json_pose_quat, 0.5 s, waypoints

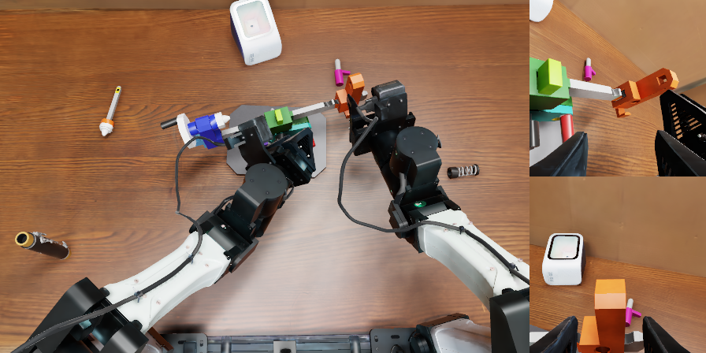R 421 -138 190, 95 23 -23, 25 -97 6, 41. L 350 -20 185, 84 -45 -30, -7 -64 76, 43. Camera 49 44 896, 31 -1 -95, -2 -100 0
{"right": {"position": [0.421, -0.138, 0.190], "rotation": [0.055, -0.775, -0.119, -0.618], "gripper": 0.041}, "left": {"position": [0.350, -0.020, 0.185], "rotation": [0.385, 0.787, 0.174, 0.450], "gripper": 0.043}}

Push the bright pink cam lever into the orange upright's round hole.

{"right": {"position": [0.411, -0.150, 0.217], "rotation": [0.047, -0.818, -0.104, -0.564], "gripper": 0.042}, "left": {"position": [0.382, 0.008, 0.216], "rotation": [0.371, 0.673, 0.359, 0.530], "gripper": 0.042}}
